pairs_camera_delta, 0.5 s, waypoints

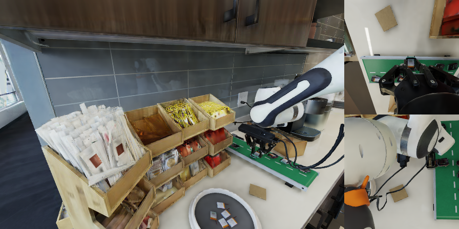R 437 201 709, 8 93 37, -54 -27 80, 36. Camera 528, -4 -95 -32

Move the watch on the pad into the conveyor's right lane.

position x=+54 y=-37 z=+132 rotation rx=-3.7 ry=-8.9 rz=-1.2 grip=-36
